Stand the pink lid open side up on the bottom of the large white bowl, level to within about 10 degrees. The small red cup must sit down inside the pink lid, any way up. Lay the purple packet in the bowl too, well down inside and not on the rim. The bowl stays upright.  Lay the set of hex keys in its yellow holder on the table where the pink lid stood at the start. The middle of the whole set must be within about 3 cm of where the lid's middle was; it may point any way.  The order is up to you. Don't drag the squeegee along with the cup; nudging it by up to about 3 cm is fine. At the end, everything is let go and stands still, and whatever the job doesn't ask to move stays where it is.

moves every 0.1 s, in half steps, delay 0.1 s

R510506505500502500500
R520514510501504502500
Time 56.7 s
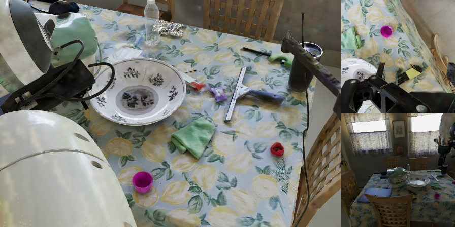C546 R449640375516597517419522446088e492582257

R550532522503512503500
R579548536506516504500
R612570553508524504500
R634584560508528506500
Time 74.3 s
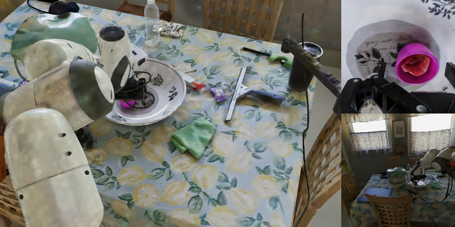C546 R461736490501596527400500502086e449620368

R507440502
R515406499
R560388502502498499479
R602384500504494501479
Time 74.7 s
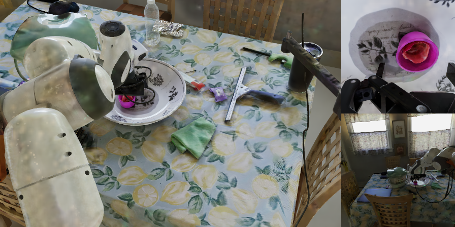C546 R462729493500595530400500502087e450619368

R644418500506492500481
R671458496507490502491
R677492496507488502500
R672512505510488503500
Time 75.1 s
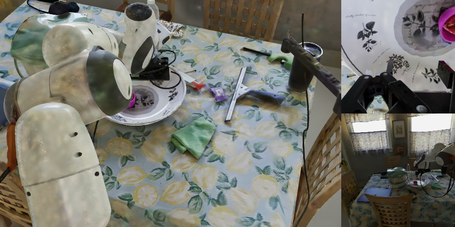C546 R484717496500594535400501499066e459613368

R663516516511488502500
R659516528516488503500e611538520
R660520537515488501500e611556520
R661526540515488501500
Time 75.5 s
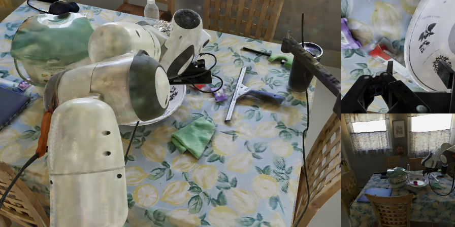C546 R511719497497591540400499494066e475616370

R648534541513488500500
R631542540513488502500
R591554535511490502500
R560562532509490501500
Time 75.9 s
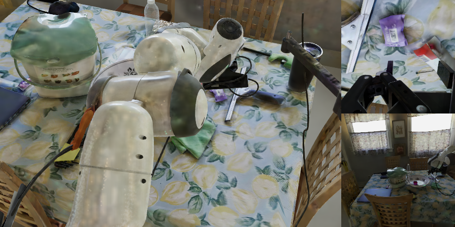C546 R536723501496588547401500490066e490625372

R524556525505492502500
R499546522501494502500
R487528517
R483514512
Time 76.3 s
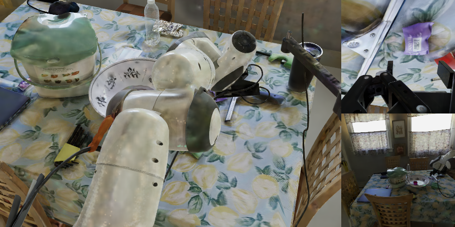C546 R543731503495587550401501488067e496635373

R486504507
R488502502
R489502500
R489506498
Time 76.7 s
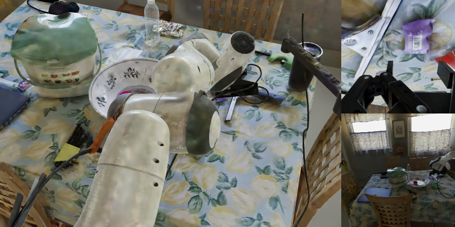C546 R543731504494586550401501487067e496638373

R490506497
R495506498
R499504498
hold
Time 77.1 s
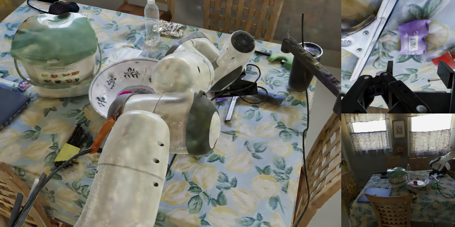C546 R541732504492587549401499486067e496638373

hold
hold
hold
hold
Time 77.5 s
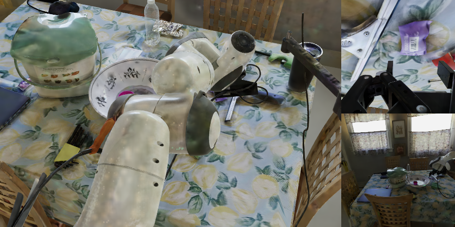C546 R542732504493587549401500486067e496638373

hold
hold
hold
hold
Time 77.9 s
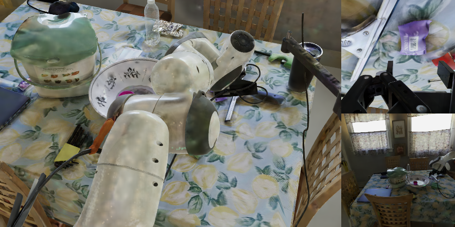C546 R541732504493587549401500486067e496639373

R500512500500494500500
R499524498500488500500
R502536499502484499500
R504544501502480499500
R505544502504484501500
R505540507504488501500
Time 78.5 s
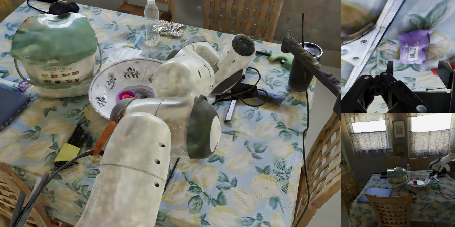C546 R541737503491588547402500481067e497642374

R503530508504492501500
R501524508504494501500
R501512508504494501500
R501504508504496501500
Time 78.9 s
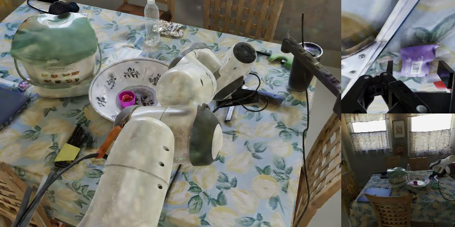C546 R541743503490588547402500479067e498647374

R503498508504496501500
R502498506
R501498504
hold
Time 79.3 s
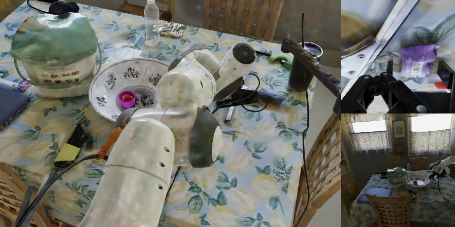C546 R541743504490588547402500479067e498648374

R503498501503496501460
R503500501502498499460
R503500501500498500460
R499504498500498500460
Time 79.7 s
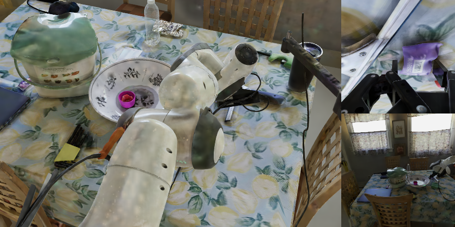C546 R542742504488587549403500478050e499648373

R499506496499498498460
R499506496499500498460
R499494496497500499460
R499480496
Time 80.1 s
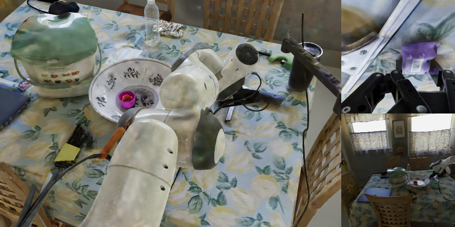C546 R542742504488586549403500477044e499648373

R499442496
R499402496
R483354493
R465322485
R417340470494504502490
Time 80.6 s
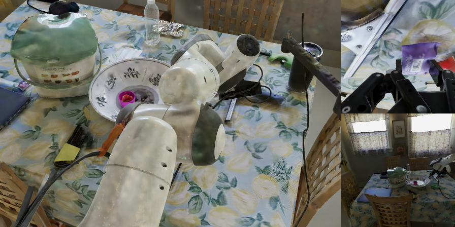C546 R542731507488585551403501476044e498642373

R374370456492504503490
R339440441490506501490
R325494433491506499490
R326532430493508498490
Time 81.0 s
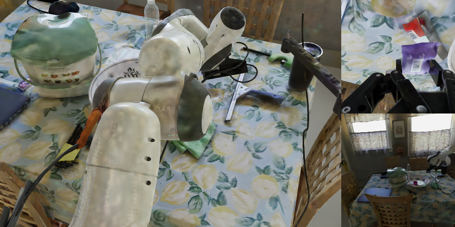C546 R524714508486585550404500473044e490625372

R333550430495510498490
R345550434496510501490
R354544442498510501490e443454482
R387542451501510502490e457470488
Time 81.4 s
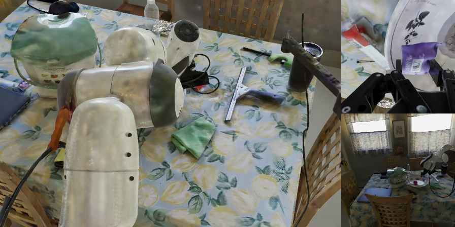C546 R496724502487587548404501473044e477618371

R415542458501510502490
R461540467500508500490
R492540477500510500490
R512532487502510499490
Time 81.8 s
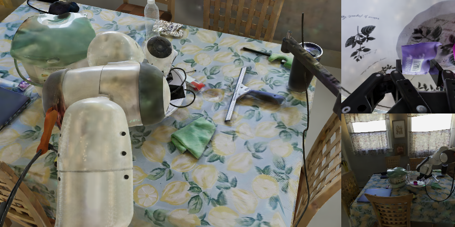C546 R480733497487587547404500473044e472618371

R519526493502510499490
R516512498503510501490
R513498502504508501490
R510490505505508502490
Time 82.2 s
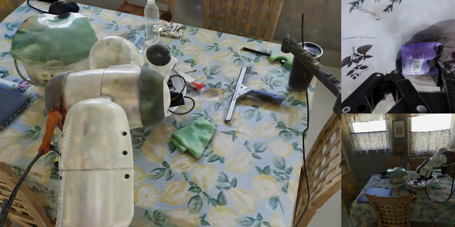C546 R481739496488588546403500474044e472620372

R509486507505508502490
R510486505505508502490
R510486505504508501490
R508488504503506501490
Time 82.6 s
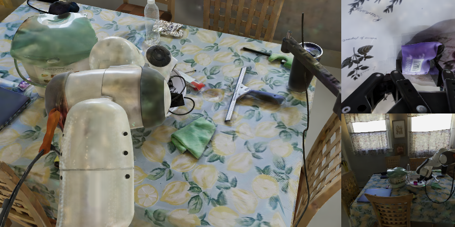C546 R481739496488588547403500475044e472621372

R504490501
R502492499
R501494497
R501496497
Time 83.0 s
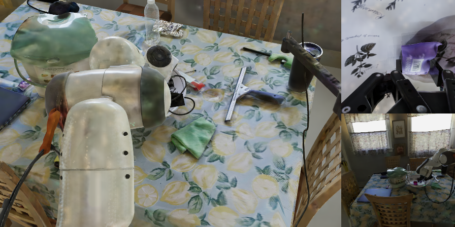C546 R482738497489587548403500477044e472621372

R501496496
R501498496
R501498496
R501500496
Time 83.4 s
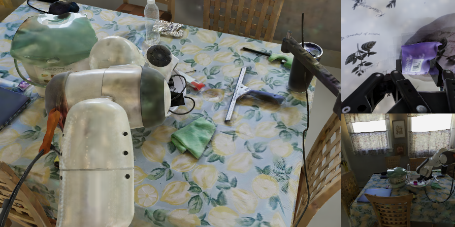C546 R482737497489587549403500477044e472620372

R500500494
R500502494
R498502494
R498502494
R497500497
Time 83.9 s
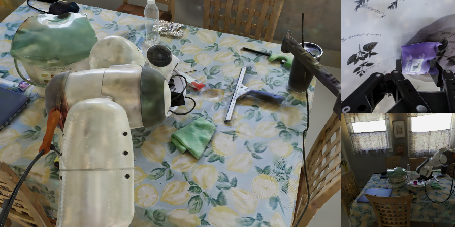C546 R482737497489587548403500478044e472620372

hold
hold
hold
hold
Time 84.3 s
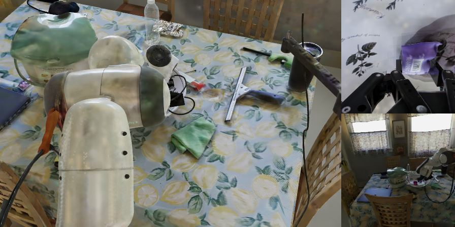C546 R482737496489587548403500477044e472620372

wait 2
R500506500
R500510500
R500510500500500500518
R501508502500500500518
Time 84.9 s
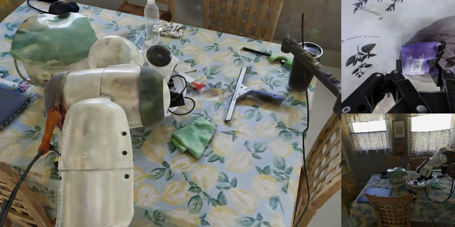C546 R482738496489587548403500477044e472620372

R501508504502500499518
R501506504502500499513
R501492504
R499480504
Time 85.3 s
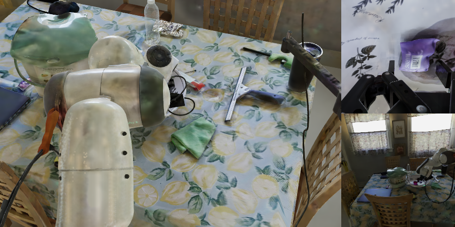C546 R482738496489587548403500477063e472620372

R495442498
R488406491
R453394453490510501525
R420394414477520502525
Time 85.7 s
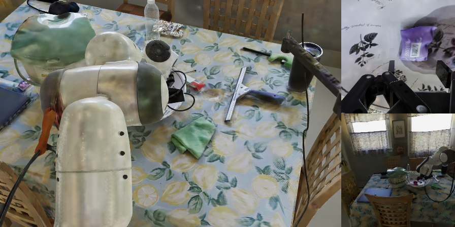C546 R482731496489587549402500478064e470616370

R389428378468526501523
R371460357466530499514
R366490346466532499505
R372508344465532498500
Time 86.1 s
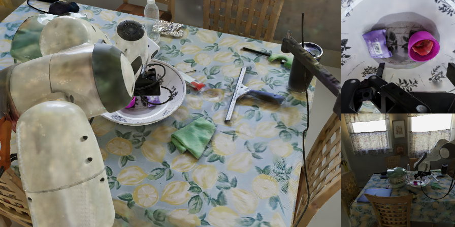C546 R465719483493593537400495491088e457602360

R380512349467532497500
R382508355467532497500
R383504363471530497500
R381502368473528497500
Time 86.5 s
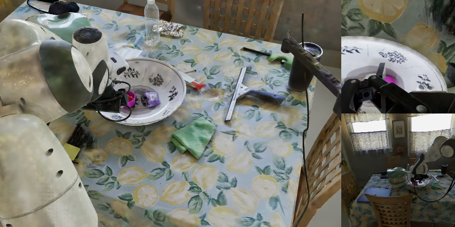C546 R445722460497598520401495510088e444595349

R390508382476526498500e474472450
R398514394476524498500e480482462
R425524421480520499500
R444534445483518500500
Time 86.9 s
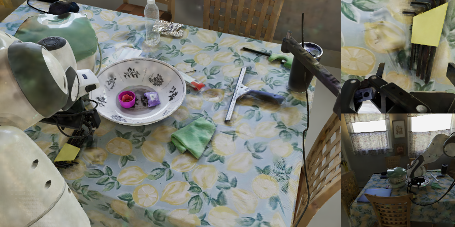C546 R427725440499600505403498525088e438592342

R468534475491510499500
R484532497497504497500
R491524512
R492518518
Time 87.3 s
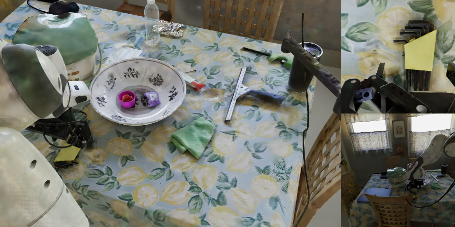C546 R423729433500600499405500531088e437592341

R488512521
R487508522
R487506524
R487506524
R489506523
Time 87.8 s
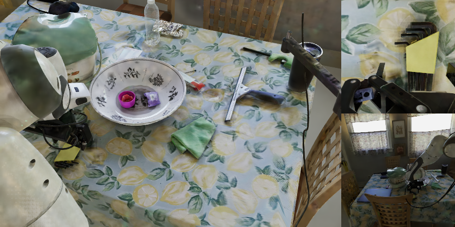C546 R423730432500600498405501531088e436593341

R493506522
R497504516
R501502510
R502500506
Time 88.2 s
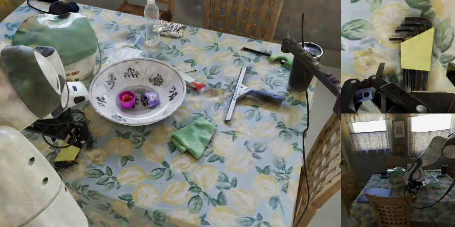C546 R422731435500600499405500530088e435594342

hold
hold
R501498497
R501498496
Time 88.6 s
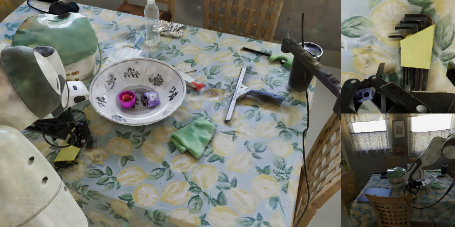C546 R422731436501600500405501530088e435595343

R501498496
R501498496
R501498496
R501498496
R501498496
R499514496
R497530497
R497546497499498503500
R498562501
